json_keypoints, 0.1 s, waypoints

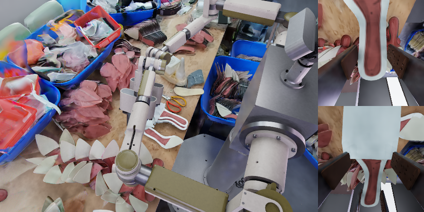R 479 56 198, -4 47 -88, -99 -13 -3, 71. L 464 156 240, -3 42 -91, -100 -3 2, 52. Camera 175 547 1073, 24 -53 -81, -91 -41 0
{"right": {"points": [484.1, -0.1, 303.8, 524.5, 62.1, 199.0, 434.0, 49.8, 196.7]}, "left": {"points": [467.9, 106.1, 349.3, 427.8, 155.2, 241.2, 499.9, 157.1, 239.4]}}

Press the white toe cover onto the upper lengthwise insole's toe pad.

{"right": {"points": [484.2, 0.5, 304.1, 521.5, 61.4, 198.8, 437.2, 50.4, 196.8]}, "left": {"points": [467.8, 105.8, 349.2, 441.1, 155.4, 240.8, 486.7, 156.5, 239.7]}}
